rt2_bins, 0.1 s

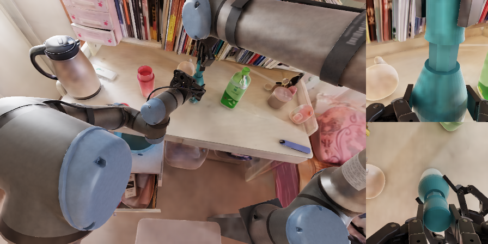R 592 -273 211, 1 0 -100, -100 0 -1, 33. L 594 -276 112, 61 -73 -31, -76 -64 0, 63. Camera 114 -38 655, 47 -20 -86, -24 -97 10

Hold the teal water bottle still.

0 128 128 124 128 128 128 255 128 128 128 128 128 128 188
